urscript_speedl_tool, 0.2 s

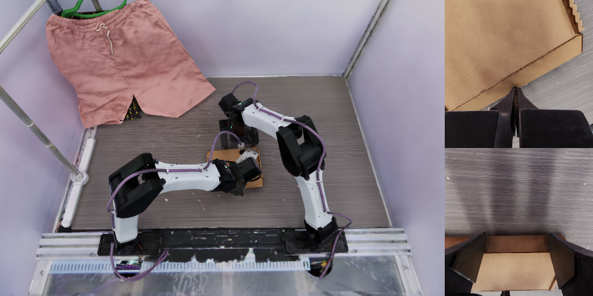R 53 920 535, -1 97 23, 100 -1 8, 85. L 40 914 361, 23 87 44, 89 0 -45, 0. Camera 944, -1 87 50, 100 1 0

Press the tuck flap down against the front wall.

speedl(in_tool([-0.003, -0.002, 0.000, 0.00, 0.01, 0.00]), a=5) # right
rq_move(15) # right
speedl(in_tool([-0.001, -0.003, 0.000, 0.01, 0.00, 0.00]), a=5) # left
rq_move(255) # left
